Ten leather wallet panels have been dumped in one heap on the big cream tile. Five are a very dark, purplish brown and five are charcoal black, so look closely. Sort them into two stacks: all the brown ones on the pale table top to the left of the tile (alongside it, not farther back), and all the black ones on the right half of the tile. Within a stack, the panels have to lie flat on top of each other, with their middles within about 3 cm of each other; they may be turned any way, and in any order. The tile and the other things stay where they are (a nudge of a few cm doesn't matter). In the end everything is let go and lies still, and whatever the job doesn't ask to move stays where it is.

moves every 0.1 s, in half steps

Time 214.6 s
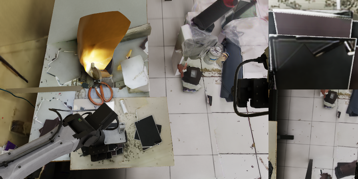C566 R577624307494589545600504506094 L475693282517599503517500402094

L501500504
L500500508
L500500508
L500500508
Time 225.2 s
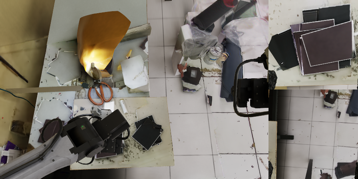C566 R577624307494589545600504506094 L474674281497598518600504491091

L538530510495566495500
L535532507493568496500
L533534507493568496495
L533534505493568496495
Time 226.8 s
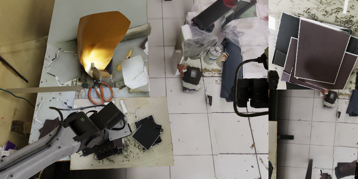C566 R577624307494589545600504506094 L478684283512599509536505407087

L534546503497534488500
L534538501497526488500
L532534502497518488500
L529532500497514488500
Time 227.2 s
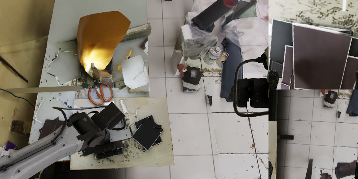C566 R577624307494589545600504506094 L479688284513599509528505404087

L527534501497510490500
L527534499495510491500
L527534501495510491500
L527528499495510491500
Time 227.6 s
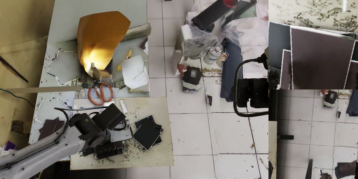C566 R577624307494589545600504506094 L479690284514599509527505404087

L524524497495508491500
L524520497495508491500
L524520497495508491500
L522520498495508491500
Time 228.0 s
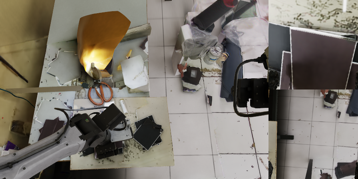C566 R577624307494589545600504506094 L480691284514599509527505404087

L522520498495508491500
L520516497496508493500
L514508498496506495500
L510502499
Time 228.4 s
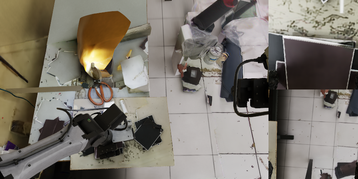C566 R577624307494589545600504506094 L481693284517598507524503403087

L508502500
L506502500
L506500500
L504500501
L504500501
L504500501
L504500501
L504500501
L504500501
L504500501
L504500501
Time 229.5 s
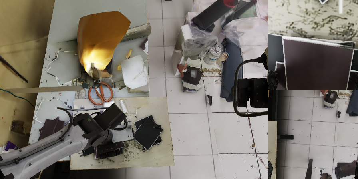C566 R577624307494589545600504506094 L482693284517598506523502403087

L504500501499500498469
L504500501499500498469
L500500500501500502485
L496500501501498502489
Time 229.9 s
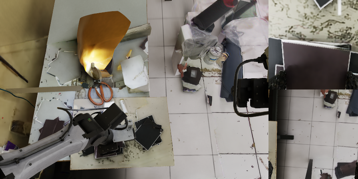C566 R577624307494589545600504506094 L483693284519598506523501403067

L496500501501498502489
L496500501501498502489
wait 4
L492480500
L486462502
L462448505501490502490
L436436510501482502490
L422430511502478501490
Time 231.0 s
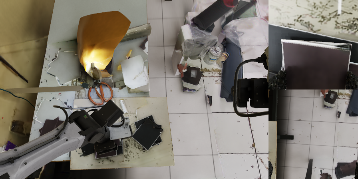C566 R577624307494589545600504506094 L478690285517598506528500404067

L413434508504474501490
L405450502501474502490
L393466495497472505490
L412476489495478505490
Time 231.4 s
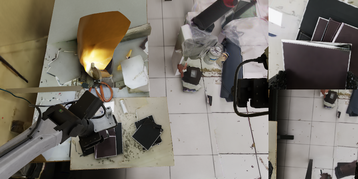C566 R577624307494589545600504506094 L466684290517598509542501409067

L416480488497478505490
L414480489499478502490
L398482491499474502490
L418482490501482502490
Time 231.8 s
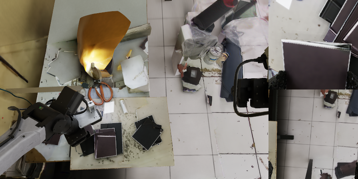C566 R577624307494589545600504506094 L453683292515598511555501417067

L424486488501486502490
L420492489499484502490
L404494492499478502490
L426490488500486500490
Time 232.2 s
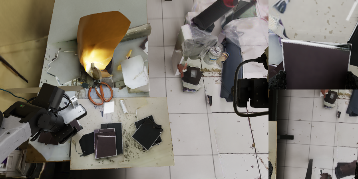C566 R577624307494589545600504506094 L441684294512599512566501425067

L432496486500488500490
L430502487502486499490
L426504490502484499490
L438508495504486499490
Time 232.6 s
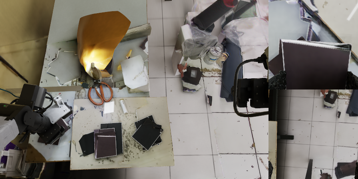C566 R577624307494589545600504506094 L429687293510599510574499433067

L454508500506492498490
L465512501508494498490
L475516499506498498490
L484520496
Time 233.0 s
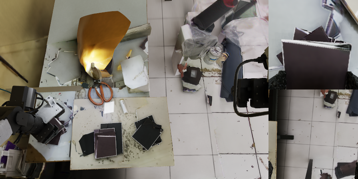C566 R577624307494589545600504506094 L423689294509599512578501437067

L489518497503502497490
L493514496
L495512497
L499512496
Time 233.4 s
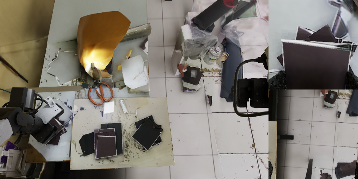C566 R577624307494589545600504506094 L421692295509599513578501438067

L498512494
L500512494
L500512494
L500508494
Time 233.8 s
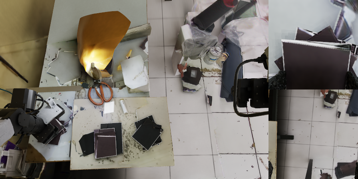C566 R577624307494589545600504506094 L421694295509599513578501438067

L500502492
L500498492
L500498492
L500498492
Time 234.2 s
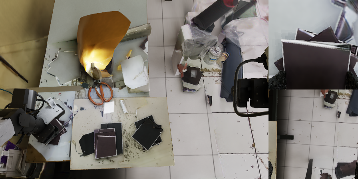C566 R577624307494589545600504506094 L421695295509599513578501438067

L499498490
L500498492
L501494496
L502492501
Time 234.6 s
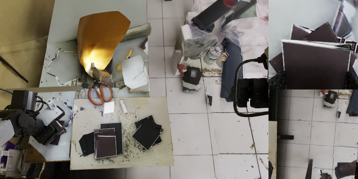C566 R577624307494589545600504506094 L421696294511599512578500437067

L501492502
L501492502
L500496500
hold
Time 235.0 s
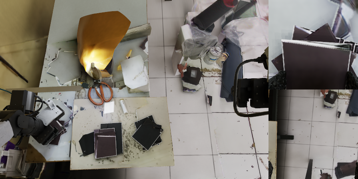C566 R577624307494589545600504506094 L421694294511598514577500437067

hold
hold
hold
L500500500500500500514
L500500500500500500512
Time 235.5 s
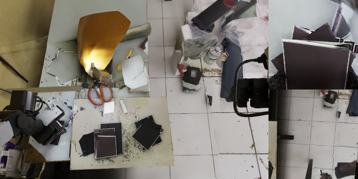C566 R577624307494589545600504506094 L421695294511598514577500437074

L500500500500500500509
hold
hold
hold
L504482499500496500507
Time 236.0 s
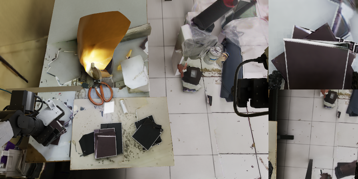C566 R577624307494589545600504506094 L421694294511598514577501437081

L508464498500492500507
L526450495500476500512
L541444491496460501509
L557446488496448501505
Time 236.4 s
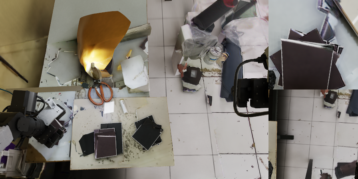C566 R577624307494589545600504506094 L427689293511598516582500443094

L560452483495440504500
L561458481495434504500
L564460482495430505500
L541468491497442505500
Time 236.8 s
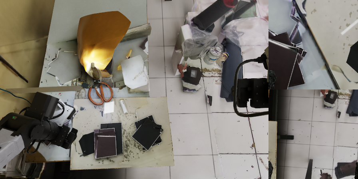C566 R577624307494589545600504506094 L440684289509598516592498462094

L543468492500444506500
L547468491502444506500
L557466490504448507500
L564466490504450507500
